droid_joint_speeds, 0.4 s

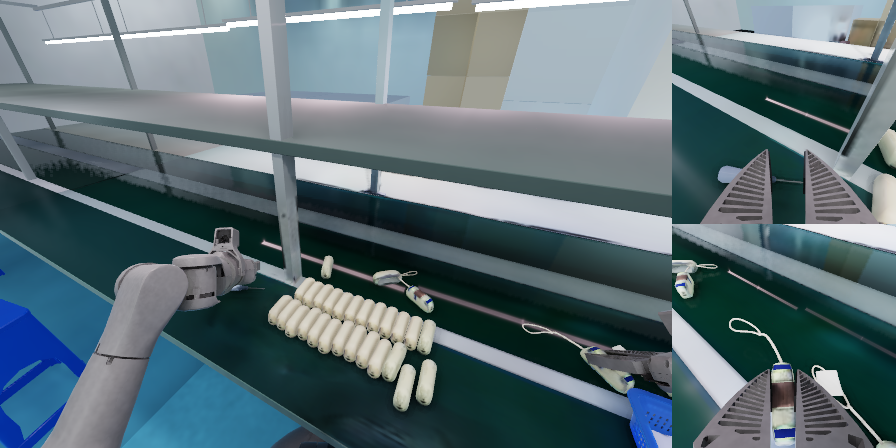R joints -128 -51 54 -111 45 -43 32, 240 -545 61, 64 13 -76, 20 -98 0, 30. L joints 68 18 -2 -125 -48 68 37, 488 279 111, 81 8 -58, 10 -100 0, 43. Base. Camera -120 25 603, 86 0 -50, 0 -100 0

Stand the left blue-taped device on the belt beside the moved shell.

[0.06, 0.17, 0.10, -0.09, -0.03, 0.07, 0.10, 0.79, 0.00, 0.00, 0.00, 0.00, 0.00, 0.00, 0.00, 0.64, 0.000, 0.000, 0.000]
